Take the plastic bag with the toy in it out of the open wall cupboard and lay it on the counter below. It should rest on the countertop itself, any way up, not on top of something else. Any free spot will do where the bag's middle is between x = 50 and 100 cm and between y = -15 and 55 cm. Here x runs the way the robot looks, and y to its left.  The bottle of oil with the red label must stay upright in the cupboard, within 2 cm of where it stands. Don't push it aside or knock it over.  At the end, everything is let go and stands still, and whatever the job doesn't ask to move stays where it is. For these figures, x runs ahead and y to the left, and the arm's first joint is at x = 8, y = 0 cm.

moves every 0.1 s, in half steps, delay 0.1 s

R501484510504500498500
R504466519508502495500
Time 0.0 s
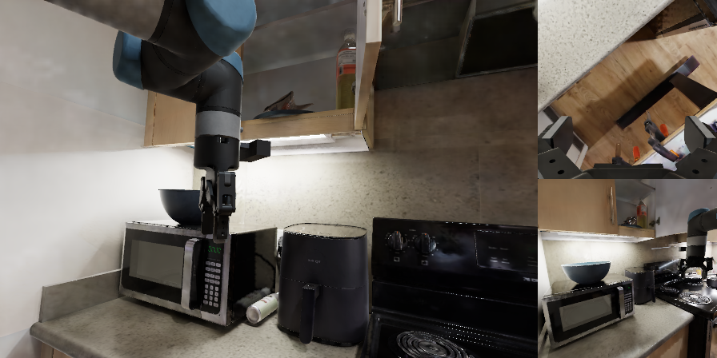C495 R478515356501600501543501410085

R508430543516502489500
R511396561524504485500
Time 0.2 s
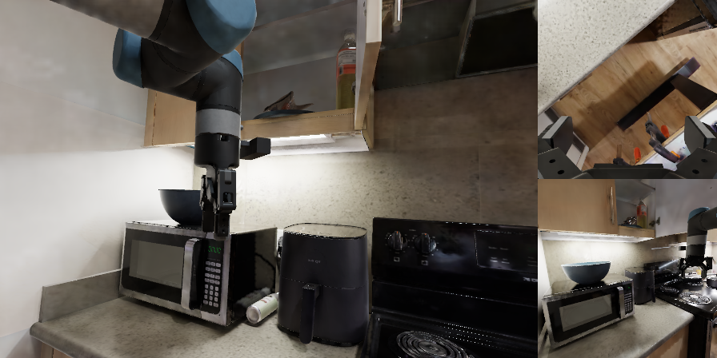C495 R478513357502600503543501410085

R514362582532504480500
R517338596538506477500
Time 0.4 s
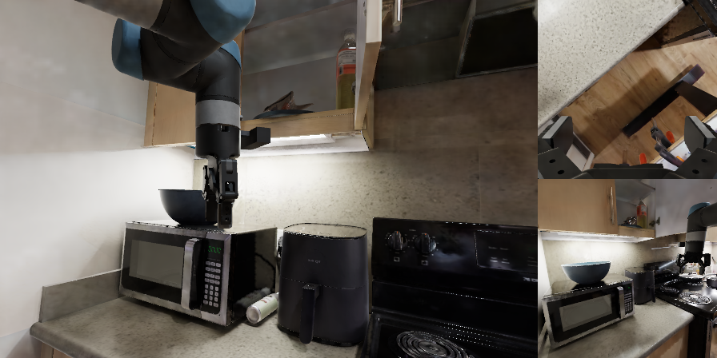C495 R479508360505600507542504410085

R517320606542506475500
R518310613545506474500
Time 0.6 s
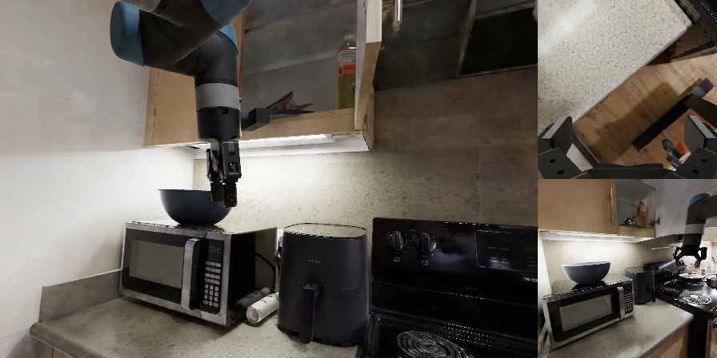C495 R480498366510598514542509410085

R518304616546506473500
R518302616546506473500
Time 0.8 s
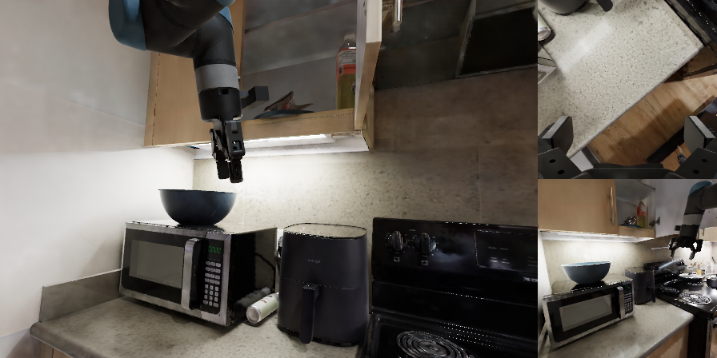C495 R481487373516596523541515410085

R518300616546506473500
R520300617547506471500
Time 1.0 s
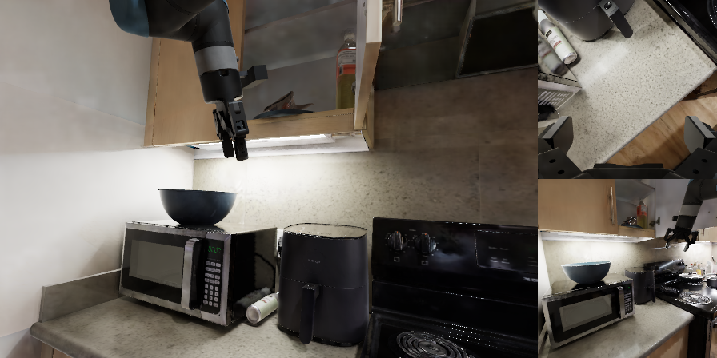C495 R482475380522592532541521411085

R519300619547508471500
R521300620547508471500
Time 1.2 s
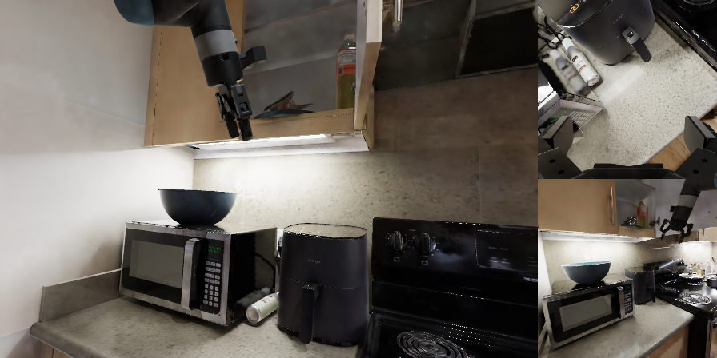C495 R484463387528587540541527413085

R521302623546508473500
R523306624546506473500
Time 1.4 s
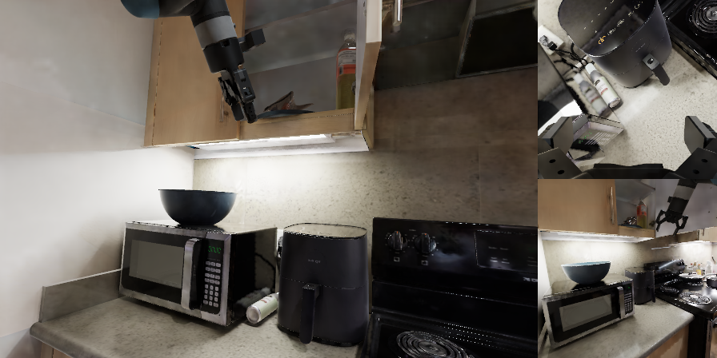C495 R485451394534581548542533415085

R527310629546506473500
R529314633546506473500
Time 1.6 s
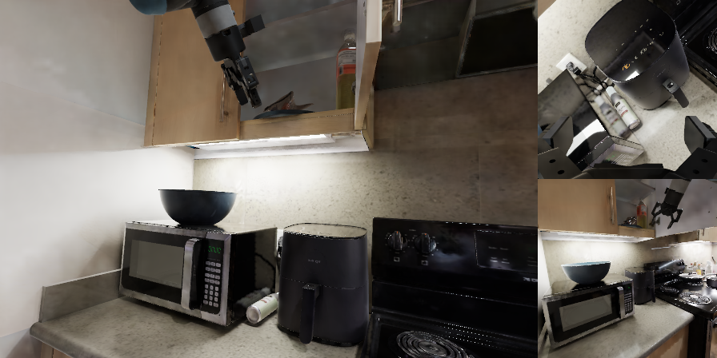C495 R487439401539574555543539418085

R534320640545506474500
R539326646543506473500
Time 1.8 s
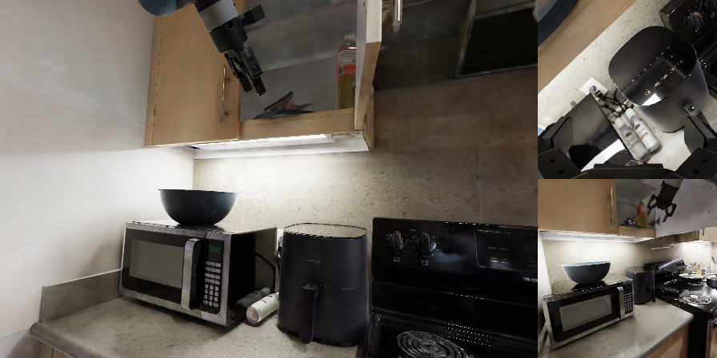C495 R489428409544565561544544422085

R544348650539506475500
R549368653536506478500
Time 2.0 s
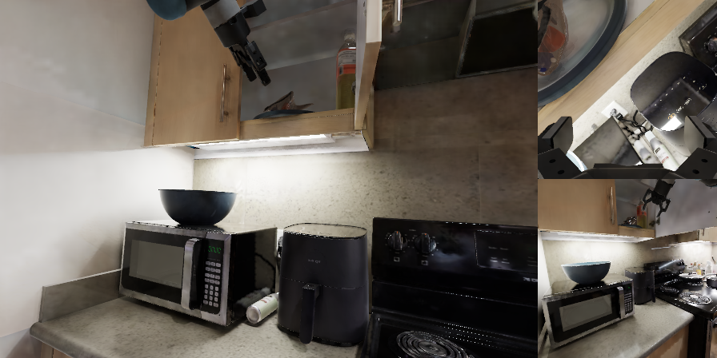C495 R491417417549557566546548425085

R545402631528504482500
R539430610523504486500
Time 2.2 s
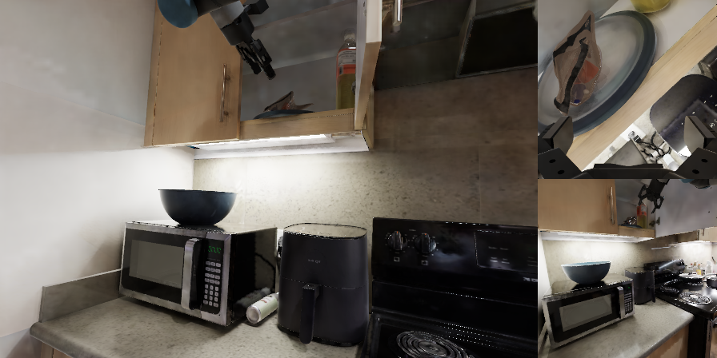C495 R494408426552549570547552429085

R527458577514502493500
R516478549508502495500
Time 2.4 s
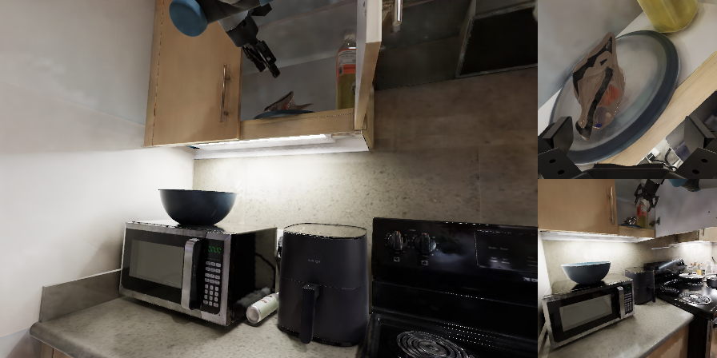C495 R497403433554544572548554431085

R509492527
R503498514
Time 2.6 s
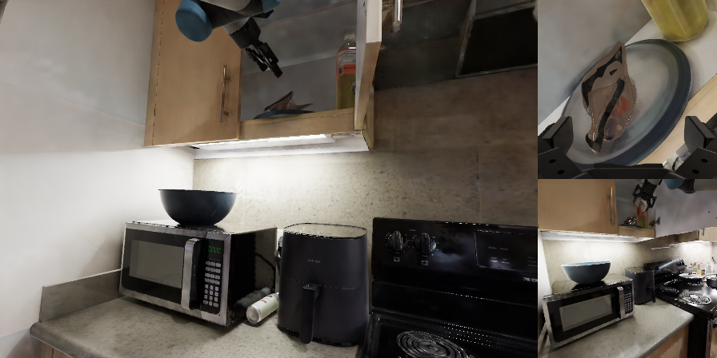C495 R498401437555541573549555432085

R502502508
R500502504
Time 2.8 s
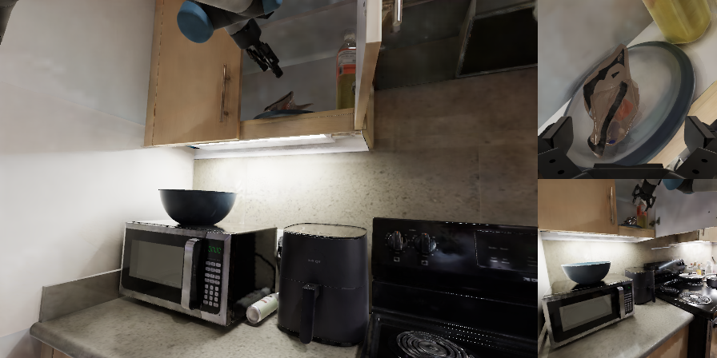C495 R498401437555541573549555432085

R500502504
hold
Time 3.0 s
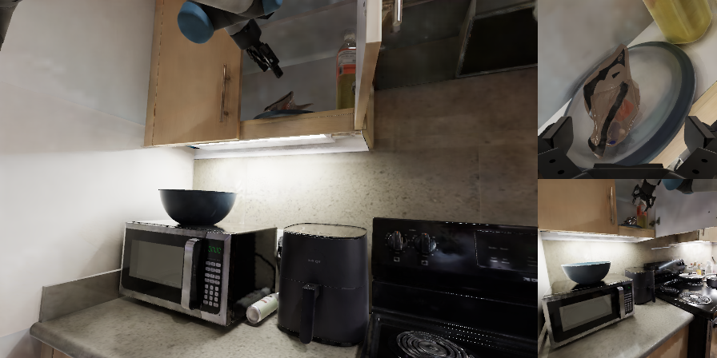C495 R498401438555541572549555432085

hold
hold
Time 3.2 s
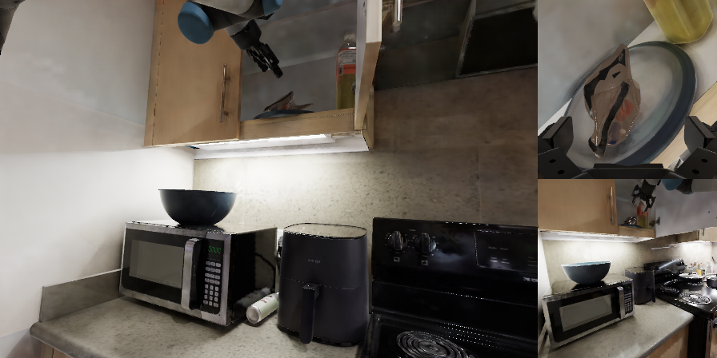C495 R498401438555541572549555432085

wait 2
R505510515
R511516531
R522534569
R534550603503498499500
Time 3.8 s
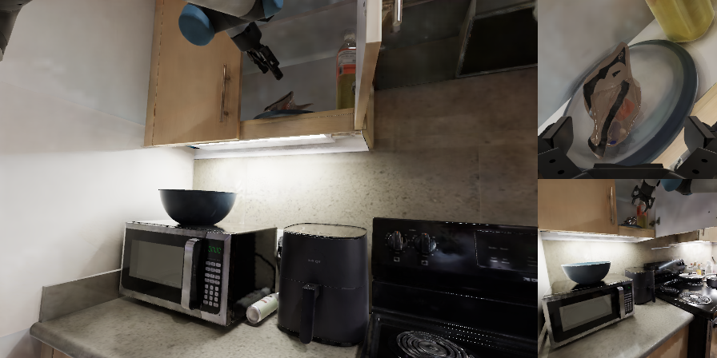C495 R499402440555541572549555432085

R547558620
R556562628
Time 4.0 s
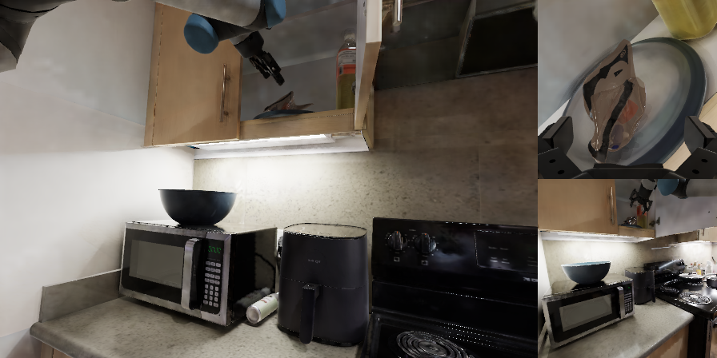C495 R501405445555541573549555432085

R558558613
R556550598
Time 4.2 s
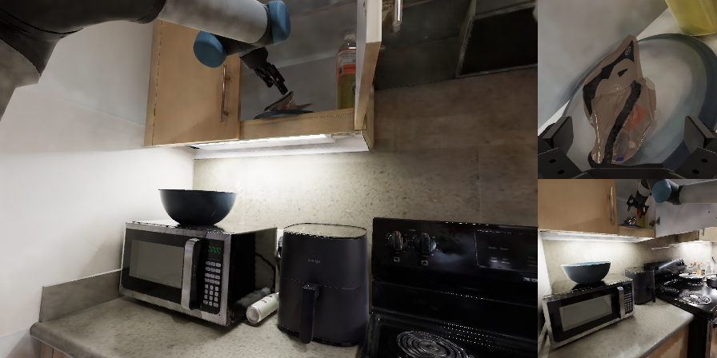C495 R504409453555541573549555432085

R549542579
R546534565
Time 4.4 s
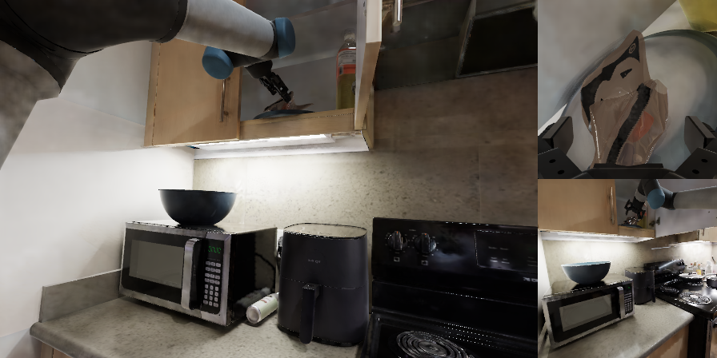C495 R507412459555541573549555433085

R536524544
R525514528
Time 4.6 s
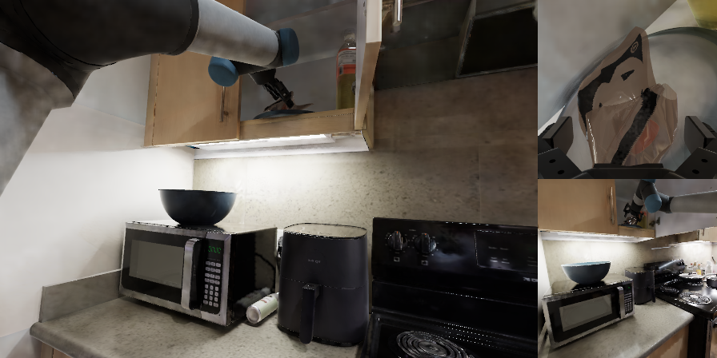C495 R509414463555541573549555433085

R516508515500500500467
R510504506500500500467
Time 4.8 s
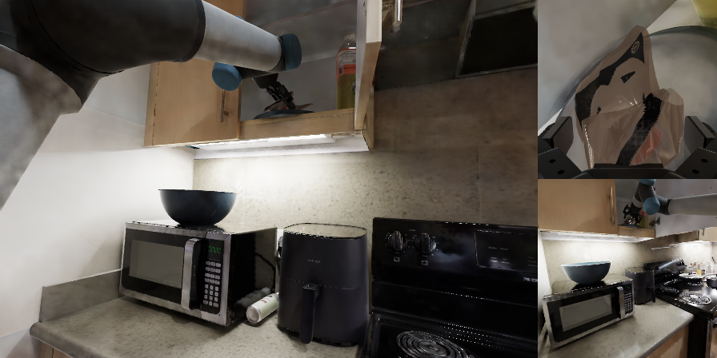C495 R511415465555541573549555433085

R508502503500500500467
R507500500
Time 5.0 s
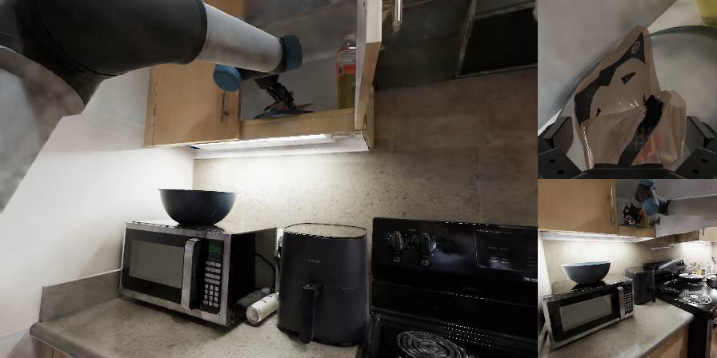C495 R511416466555541573549555433081

R504486493500500500475
R500470488500500500488
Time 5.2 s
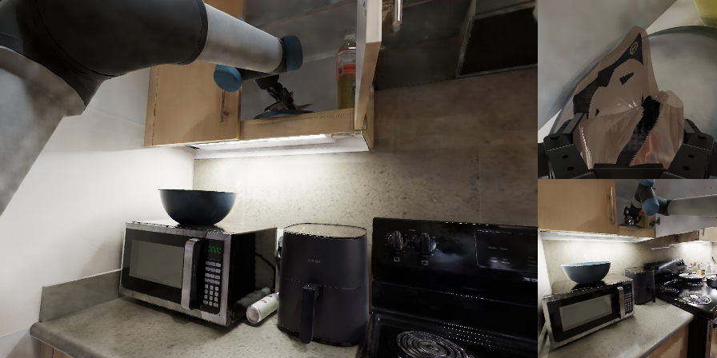C495 R511416466554541573549555433061

R496456483500500500493
R491446480500500500494
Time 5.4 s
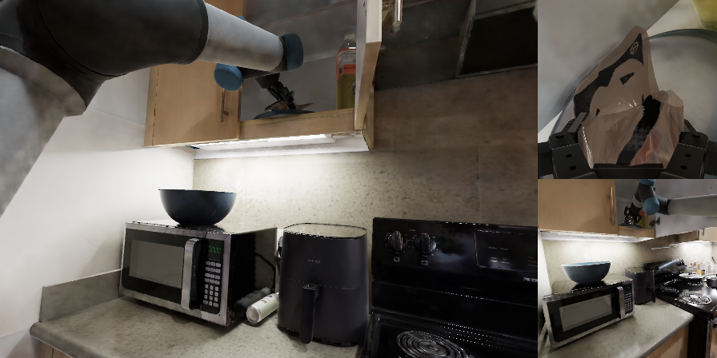C495 R512414465555540573549555433058

R494456484500500500494
R494470487
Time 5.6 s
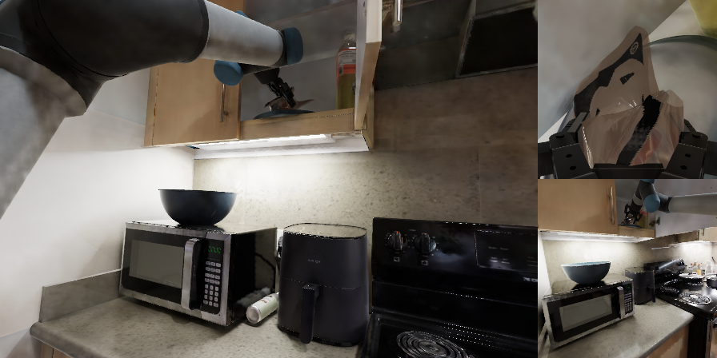C495 R511411464555540573549555433058

R495484492
R498492496
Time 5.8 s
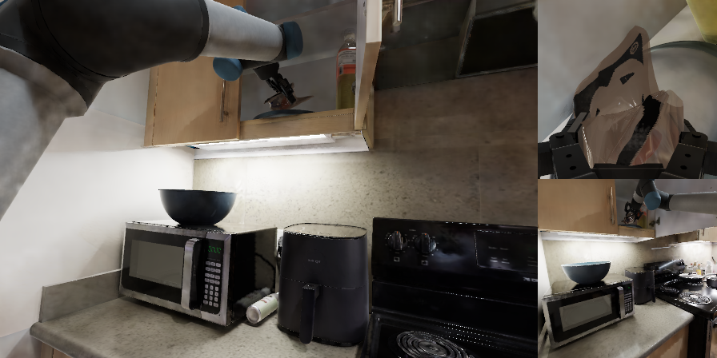C495 R511409464555540573549555433058

R499496497
hold
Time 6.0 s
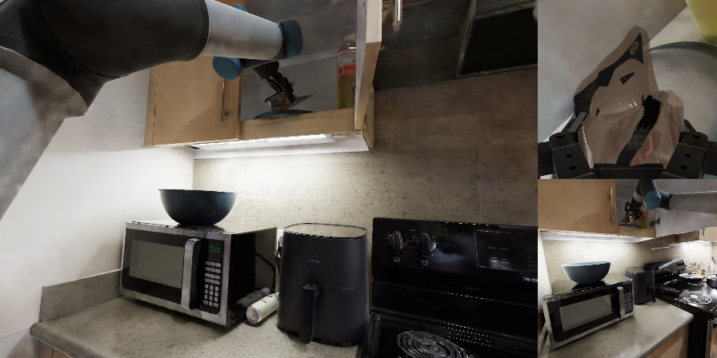C495 R511408463555540573549555433058

hold
hold
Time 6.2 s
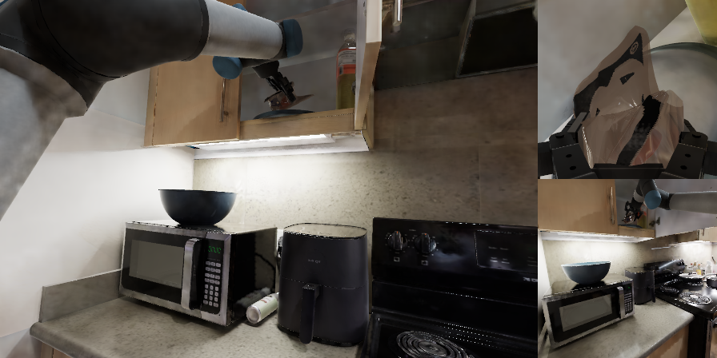C495 R511408463555540573549555433058

hold
R492498483500500500460
R485498464
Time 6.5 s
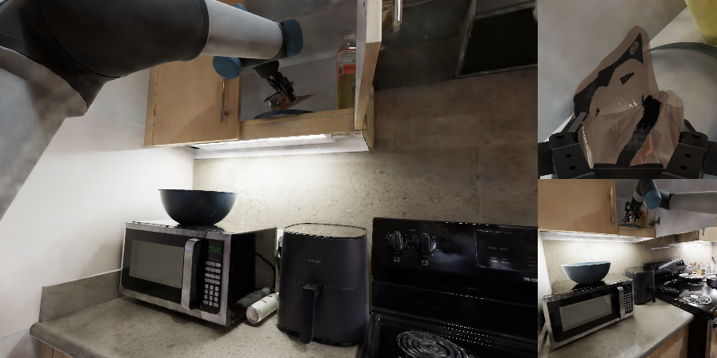C495 R511408463554541573549555433058

R469494423
R453490384
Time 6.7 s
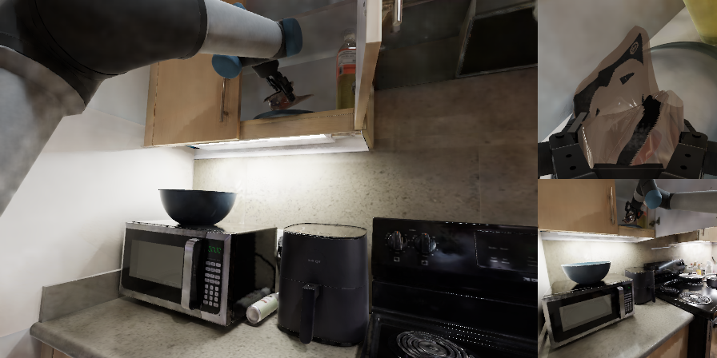C495 R510408462554541573549555433058

R438488344
R428486316
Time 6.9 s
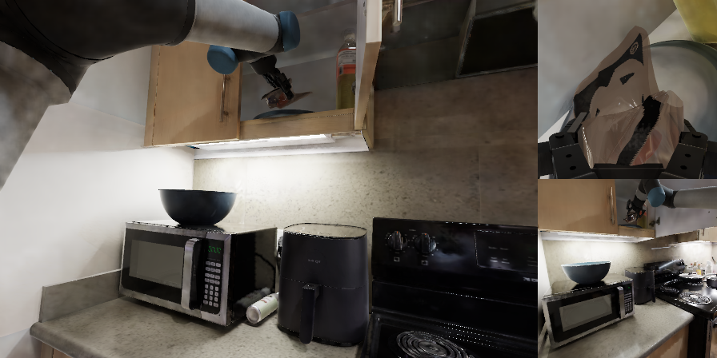C495 R508408456554541573549555433058

R420494299
R417500288
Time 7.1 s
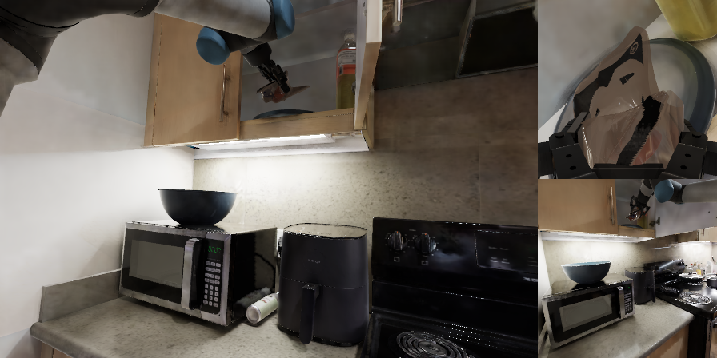C495 R504407445554541573549555433058

R418532291500500500490
R422560296497500501490
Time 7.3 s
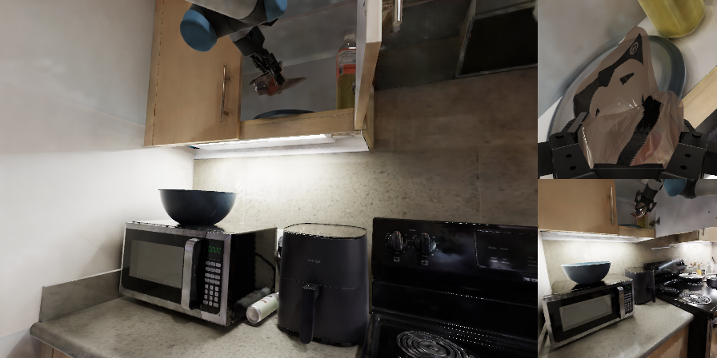C495 R499407433554541573549555433058

R435608323
R447646350496500502490
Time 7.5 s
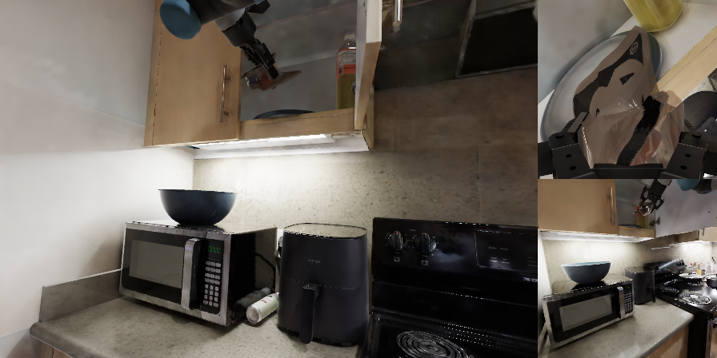C495 R495409421554541573549555433058

R463682391495502504490
R476706426494502506490
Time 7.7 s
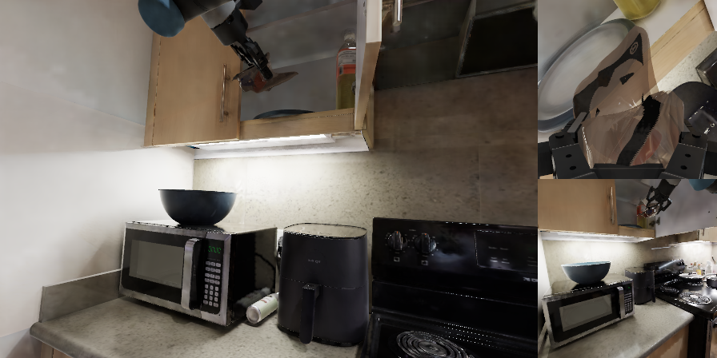C495 R491417411554542573549555432058

R489722455492502505490
R498732473492500505490
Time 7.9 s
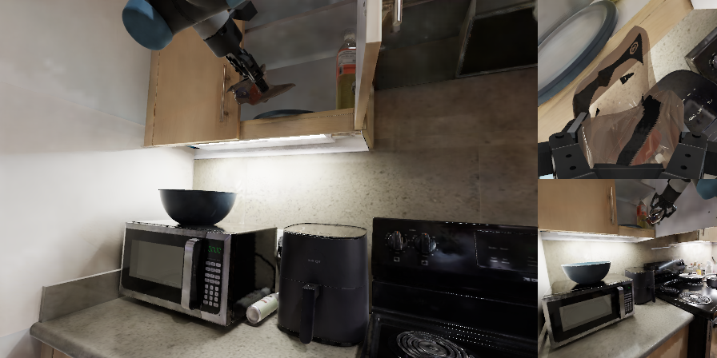C495 R490429406554543572548554431058

R504734483492500505490
R505736489492500505490
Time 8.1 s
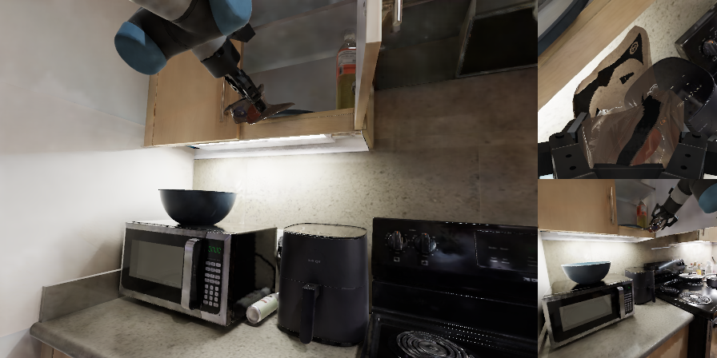C495 R490443405554545571547554430058

R505734492494500506490
R505734492494500506490
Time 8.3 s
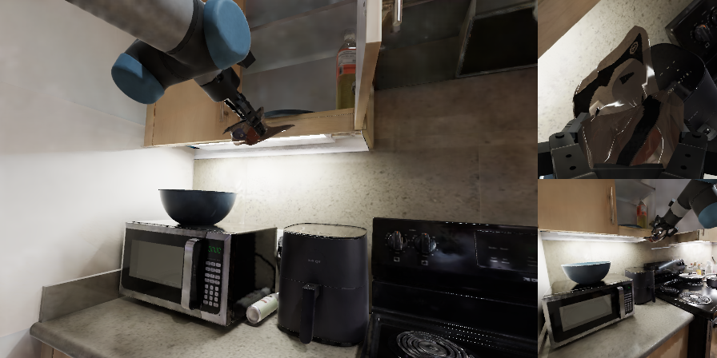C495 R490457404553547570547553429058

R504734493494500506490
R506738494492500505490
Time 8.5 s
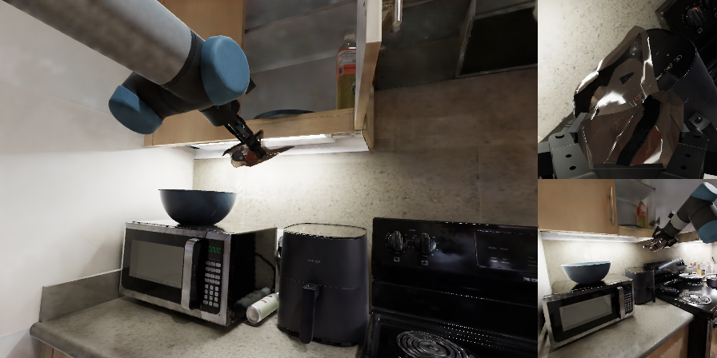C495 R491470404553548570546553429058

R506738494492500505490
R506738494492500505490
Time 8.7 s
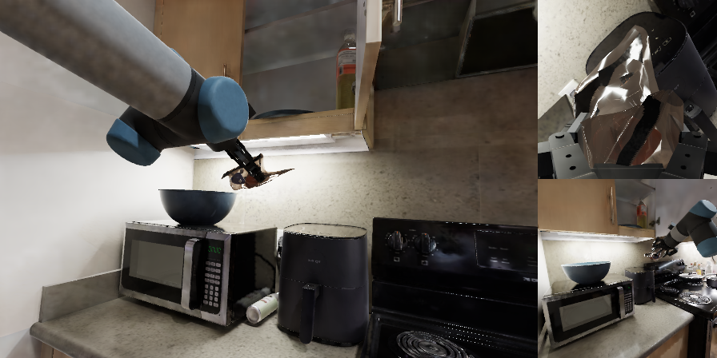C495 R491484404552550569546552428058

R504736493495500504490
R503736492
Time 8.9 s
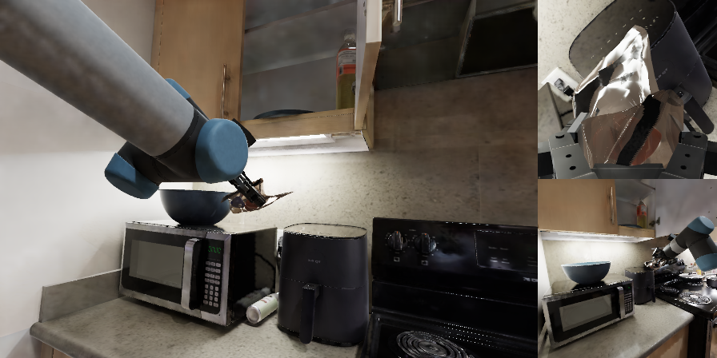C495 R492498404552551568545551427058

R500736493
R500736493
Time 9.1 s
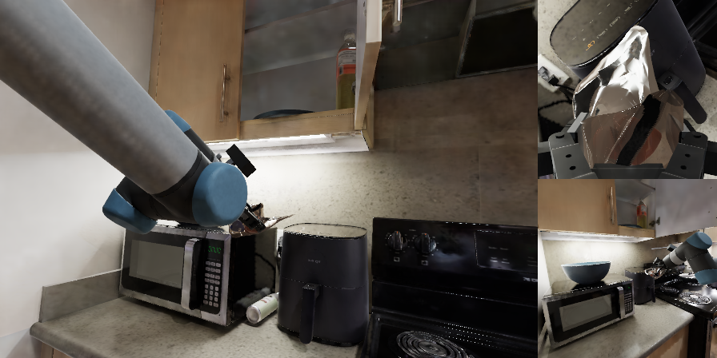C495 R492512404551552568545551427058

R497734493
R495734492
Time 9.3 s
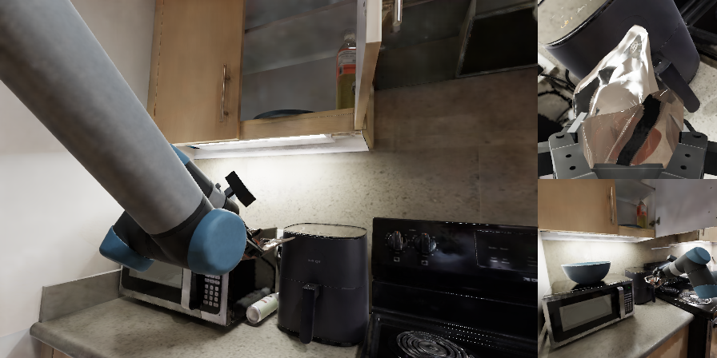C495 R493527404551552568545551427058

R495730492
R494726491
